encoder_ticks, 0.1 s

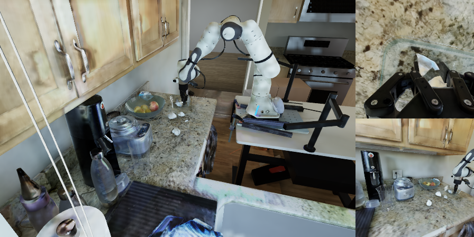R joints 8 34 -17 -121 22 151 -54, 546 -102 24, -3 -2 -100, -48 88 0, 41. Camera 275 1339 751, 19 -84 -52, -98 -22 0
2144,2439,1855,669,2298,3767,1433,41

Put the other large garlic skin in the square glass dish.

2121,2438,1878,669,2320,3784,1397,1
